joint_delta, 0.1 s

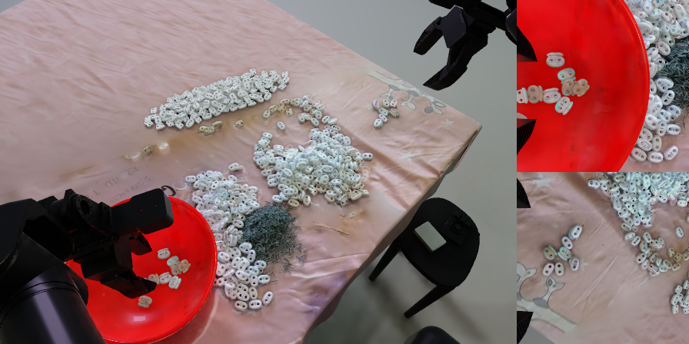R joints -17 -56 6 -117 15 75 84, 449 -394 116, 31 27 -91, 67 -74 1, 94. L joints -91 29 -116 -36 26 -29 -75, 562 255 57, -13 -21 -97, -86 52 0, 58. Camera 265 279 722, 37 -38 -85, -73 -69 -1

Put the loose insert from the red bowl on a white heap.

L515489504542498462494499
